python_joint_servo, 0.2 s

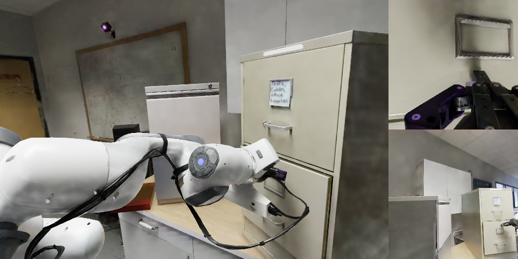R joints 32 -45 -73 -139 0 183 -46, 471 -437 394, 90 -22 -37, 24 97 2, 0. Camera -173 -577 675, 81 55 -21, 55 -83 -6
arm.servo_j([0.564, -0.787, -1.282, -2.418, 0.004, 3.188, -0.800])
arm.gripper.move(0.000)

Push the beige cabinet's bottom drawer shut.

arm.servo_j([0.654, -0.735, -1.348, -2.332, 0.014, 3.198, -0.799])
